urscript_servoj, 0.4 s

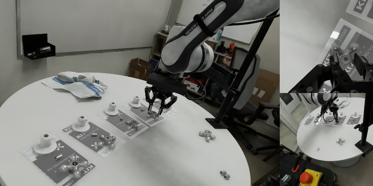R joints -12 58 -4 -93 6 152 50, 634 -184 36, 1 0 -100, 94 35 1, 34. Camera 380 460 403, 43 -81 -41, -80 -55 25
servoj([-0.2134, 1.0096, -0.0775, -1.6270, 0.1112, 2.6453, 0.8750])
rq_move(156)

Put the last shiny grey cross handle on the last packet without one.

servoj([-0.2099, 0.9288, -0.0849, -1.6915, 0.1139, 2.6233, 0.8819])
